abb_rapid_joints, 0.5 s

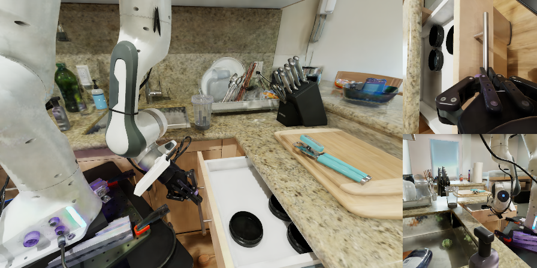R joints -16 24 8 -162 -126 122 73, 297 -177 75, 32 -71 -62, -57 38 -73, 11. Camera 42 -457 512, 62 64 -46, 71 -70 0
MoveAbsJ [-15.9,24.5,7.6,-162.5,-126.3,122.2,73.2], vmax, fine, tool0;
g_MoveTo 11.2;

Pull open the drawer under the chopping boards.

MoveAbsJ [-15.3,21.6,8.8,-165.7,-122.7,123.3,72.1], vmax, fine, tool0;
g_MoveTo 26.6;
